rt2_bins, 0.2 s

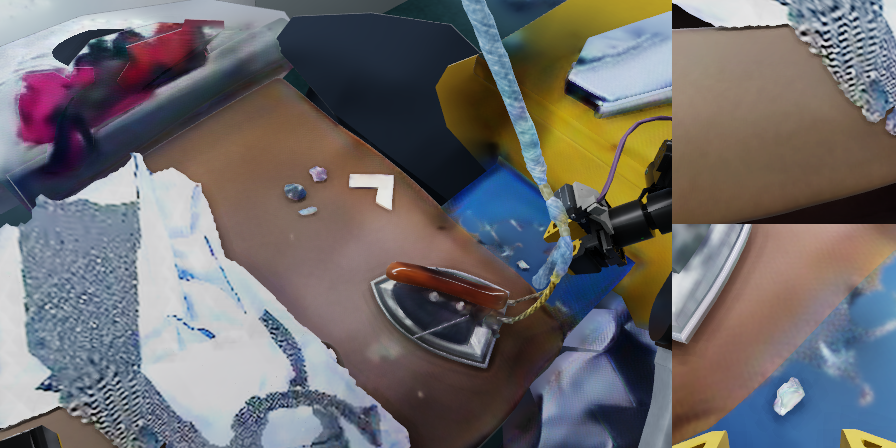R 406 -425 55, 31 70 -64, 90 -43 -2, 32. L 272 277 306, 47 -1 -88, 0 -100 1, 93. Camera 76 50 805, 53 -21 -82, -36 -93 0

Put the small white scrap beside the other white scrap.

0 130 136 121 128 128 128 169 128 128 128 128 128 128 0
